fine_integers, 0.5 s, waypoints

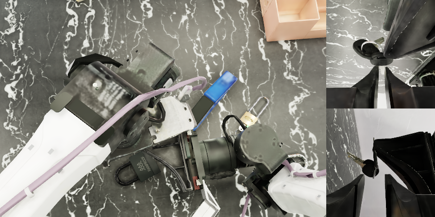R 244 32 140, -8 100 -1, 1 1 100, 28. L 249 92 146, -1 2 -100, -96 -27 0, 6. Camera 160 10 750, 24 -3 -97, -10 -100 1
24446,3213,13959,794,-21806,-21666,2775,24879,9212,14606,-24980,18900,230,602

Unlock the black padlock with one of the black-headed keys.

23703,6508,14178,828,-21961,-21533,2680,24723,9200,14837,-25024,18953,234,0
